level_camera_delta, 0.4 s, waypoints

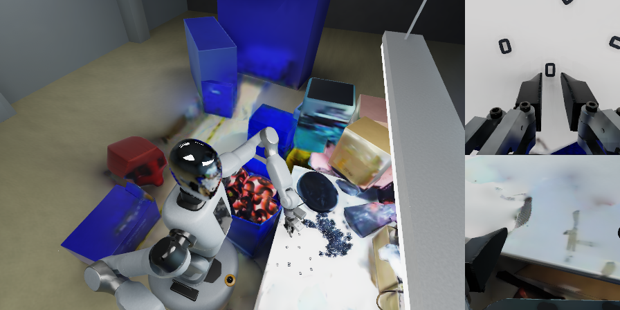R 20 1168 71, 82 57 -11, -14 1 -99, 98. L 349 1315 612, 16 97 -20, -76 -1 -65, 20. Camera 1347, 0 72 69, 100 0 0

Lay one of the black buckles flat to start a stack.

L503506498501501500501
